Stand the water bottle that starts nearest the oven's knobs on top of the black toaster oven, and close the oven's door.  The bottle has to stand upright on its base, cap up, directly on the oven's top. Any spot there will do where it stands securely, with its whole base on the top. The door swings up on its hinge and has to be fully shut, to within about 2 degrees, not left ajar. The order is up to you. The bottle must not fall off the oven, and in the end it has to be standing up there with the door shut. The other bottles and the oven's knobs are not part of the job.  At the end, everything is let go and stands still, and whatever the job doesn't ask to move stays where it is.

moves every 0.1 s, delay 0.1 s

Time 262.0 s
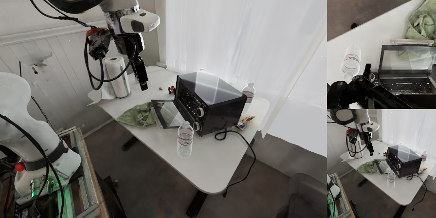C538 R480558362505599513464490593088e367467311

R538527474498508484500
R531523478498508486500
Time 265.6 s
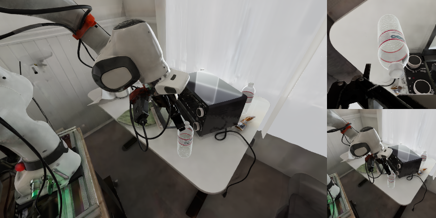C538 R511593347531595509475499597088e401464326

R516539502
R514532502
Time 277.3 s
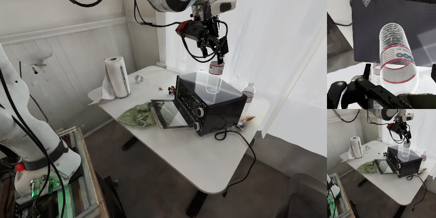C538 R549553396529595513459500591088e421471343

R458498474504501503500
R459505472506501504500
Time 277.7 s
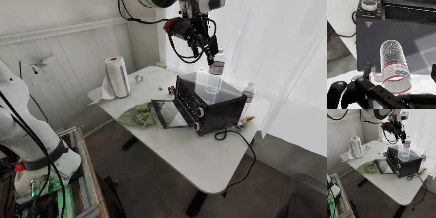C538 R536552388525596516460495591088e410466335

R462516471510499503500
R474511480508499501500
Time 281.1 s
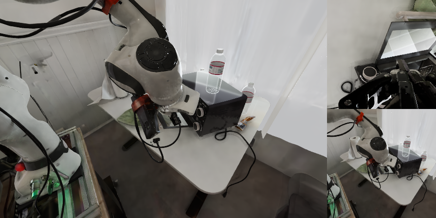C538 R504593359506586551461455580000e406465326

R504500501
hold
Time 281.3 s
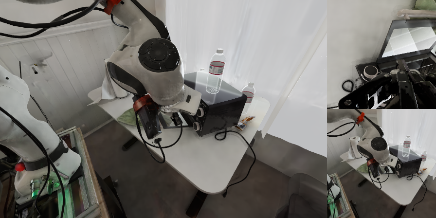C538 R505593359506586551461455580000e407465326

hold
hold
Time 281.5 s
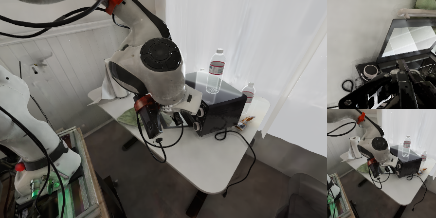C538 R505593359506586551461455580000e407465327

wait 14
R498513503504499503500
R497527505507499506500
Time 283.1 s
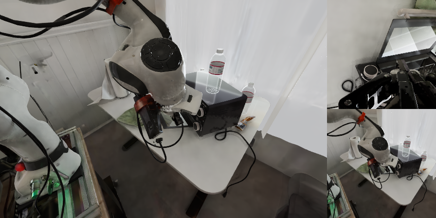C538 R505593360505585552461454580000e408465327

R497542506508498508500
R501554504507498510500
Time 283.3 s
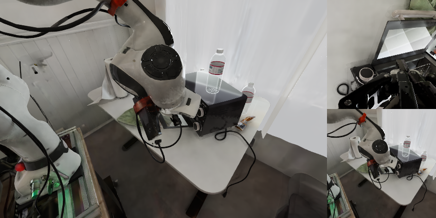C538 R503595362503583556462449577000e409466328

R505554503506498509500
R507556503506498510500
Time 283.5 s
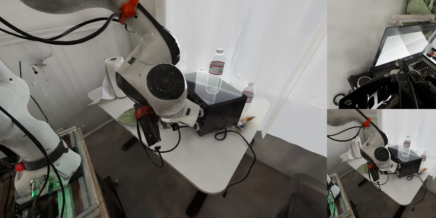C538 R501601363499580560464443574000e415467331

R508557503507498510500
R508552504506498509500
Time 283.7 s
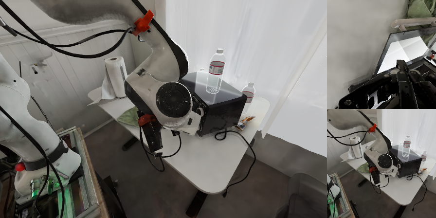C538 R501607364495577563467439572000e422471335

R506554506508497510500
R504555510510497512500
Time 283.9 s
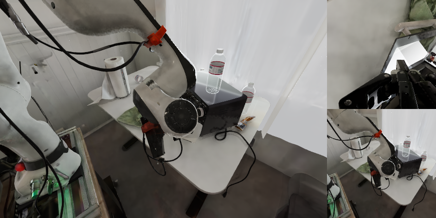C538 R501613364491574567469434569000e430475338

R504547508508497510500
R504543510505498507500
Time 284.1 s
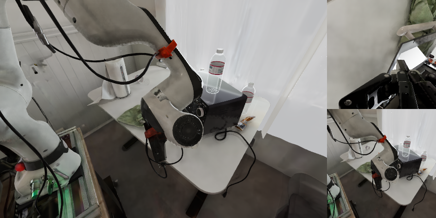C538 R500619366486570570472429565000e436480340

R502539513502499504500
R499532520
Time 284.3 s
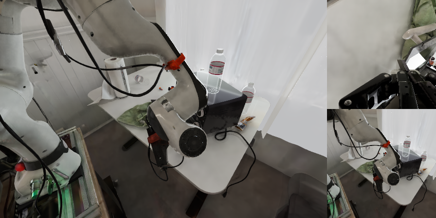C538 R500625367483567572474426563000e442484341

R495527525
R496516524500499500500
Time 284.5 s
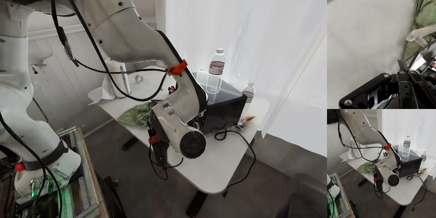C538 R500628370482566573475425561000e444487342

R497507522499500498500
R501491518499500496500
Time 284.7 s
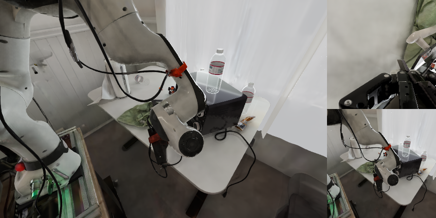C538 R499630373482566573475425561000e445488343

R503478518500500494500
R507467517500500491500
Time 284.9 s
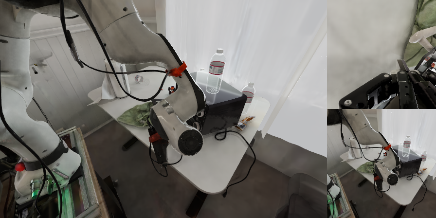C538 R500629375483566573473425561000e444487344

R510460513500501488500
R513458511499502486500
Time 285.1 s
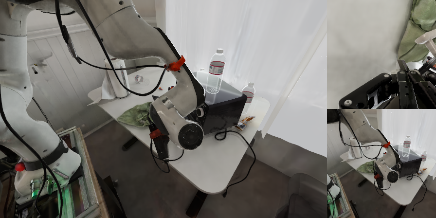C538 R503623377486566574469426560000e441484343

R514459509499502486500
R516463509497502485500
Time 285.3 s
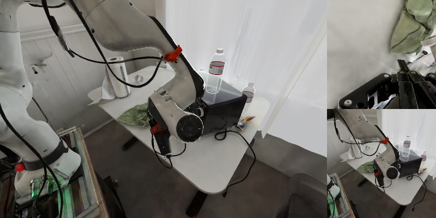C538 R505619378490566574465428560000e438481342

R518467509496503485500
R521473510495503485500
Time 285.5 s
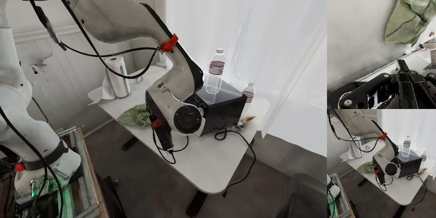C538 R509612380495567574461430560000e434478341

R524476510494504485500
R526480510492505484500
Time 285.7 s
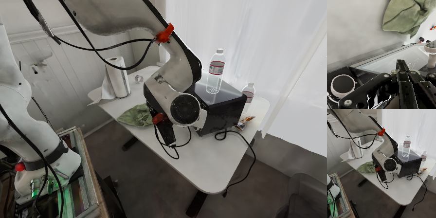C538 R513607381502568574456434561000e431476340

R528483510491506483500
R508484502492504487500
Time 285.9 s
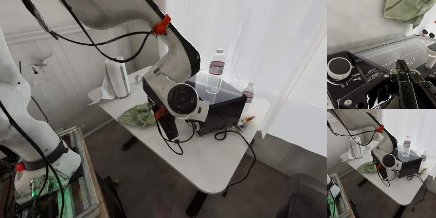C538 R517604383509569572453439564000e428474340

R488483494494503491500
R472484486495502495540
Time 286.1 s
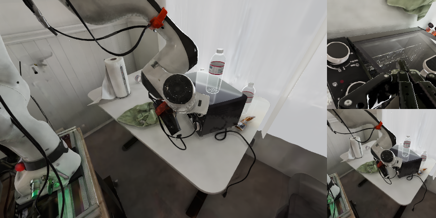C538 R520601385515570570450444566000e426473340

R466485483497502497540
R466487484497501498540
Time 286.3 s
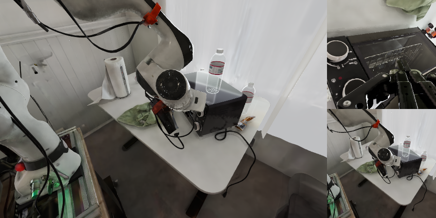C538 R517599383517571569449446567008e422471338

R469490486497501499540
R476494487497500499533
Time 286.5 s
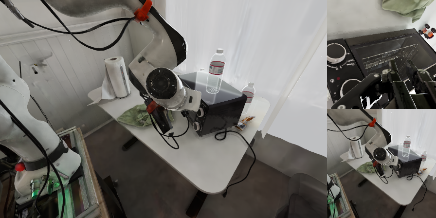C538 R513596382518570569450446568026e418469336

R479496488496500499540
R483498488496499499540
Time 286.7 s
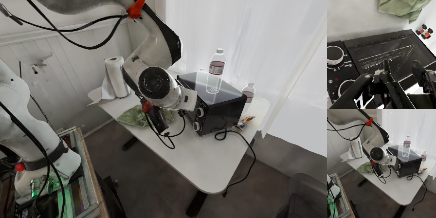C538 R510594381518569570450446567049e414467333

R484499488495499500539
R485500489495499500530
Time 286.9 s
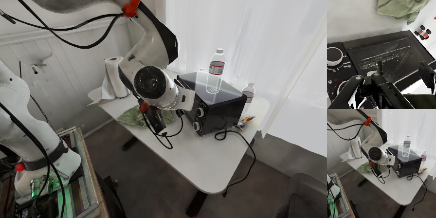C538 R508593381518569570450446567066e412467332

R486500489496500500522
R486499489496501500512
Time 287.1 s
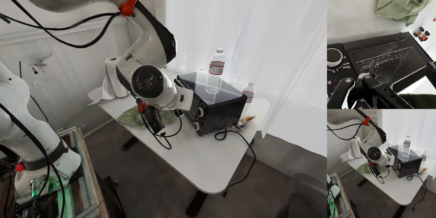C538 R507593380518570570449446567084e411466331

R488500489496501500500
R491501490496500500500
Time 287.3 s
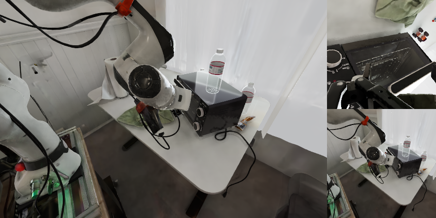C538 R506593380518569570449446567088e410466331

R493502491496500500500
R495503491496500500500
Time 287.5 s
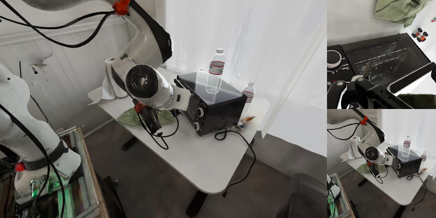C538 R505592380518569570449446567088e409465330

R496504492496500500500
R496504492496500500500
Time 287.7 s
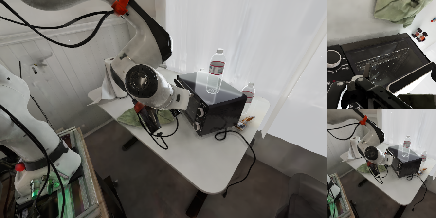C538 R505592379518570569449446567088e409465330

R497503493496500500500
R498501496
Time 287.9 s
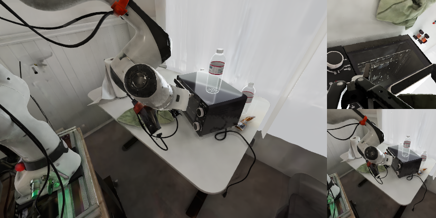C538 R504593378518571568448448568088e408465330

R499500498
hold
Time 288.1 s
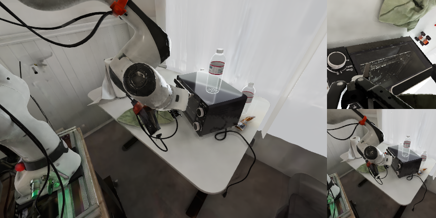C538 R504593377518572567448449569088e408465330

hold
hold
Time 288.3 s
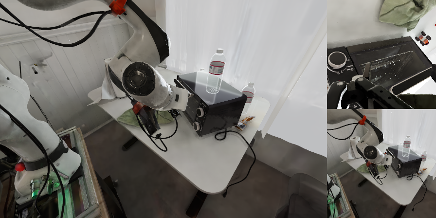C538 R504593377518572567449449569088e408465329

hold
hold
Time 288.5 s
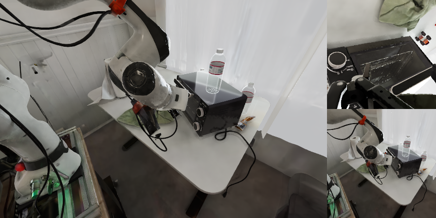C538 R504593377518572567449449569088e407465329

hold
hold
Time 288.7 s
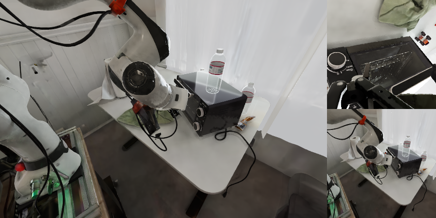C538 R504593377518572567449449569088e407465329

hold
hold
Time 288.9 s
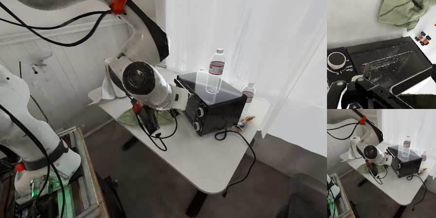C538 R504593377518572567449449569088e407465329

hold
hold
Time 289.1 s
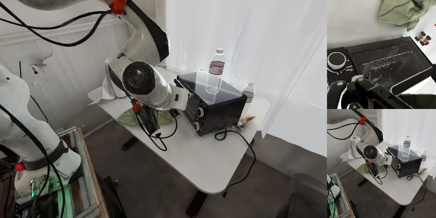C538 R504593377518572567449449569088e407465329

hold
hold
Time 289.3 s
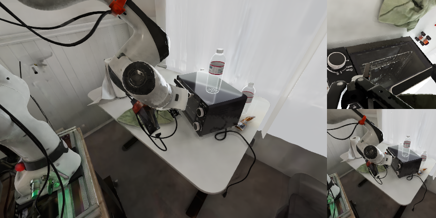C538 R504593377518572567449449569088e407465329

hold
hold
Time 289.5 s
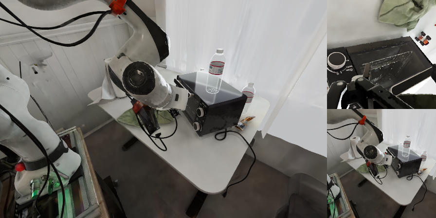C538 R504593377518572567449449569088e407465329

hold
hold
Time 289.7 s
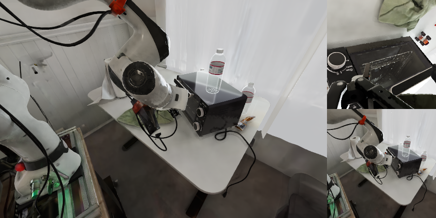C538 R504593377518572567449449569088e407465329

done
